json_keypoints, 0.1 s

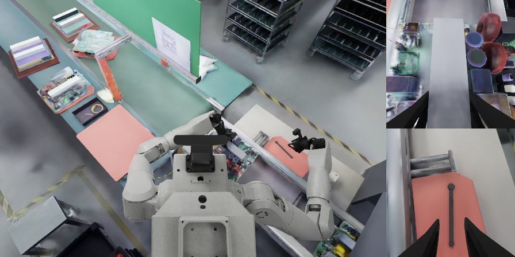R 452 -621 191, 47 34 -82, 59 -81 0, 34. L 440 -210 201, -47 -47 -75, -73 68 3, 50. Camera -178 37 1458, 50 -2 -86, 0 -100 2
{"right": {"points": [395.9, -661.8, 288.8, 435.9, -599.3, 190.7, 467.7, -643.0, 190.6]}, "left": {"points": [495.6, -154.1, 290.9, 414.2, -186.5, 201.8, 465.2, -234.2, 199.9]}}

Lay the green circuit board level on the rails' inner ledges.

{"right": {"points": [395.9, -661.8, 288.7, 435.6, -598.9, 190.6, 468.0, -643.5, 190.6]}, "left": {"points": [484.0, -190.6, 283.4, 416.0, -235.0, 194.0, 435.9, -254.6, 193.0]}}
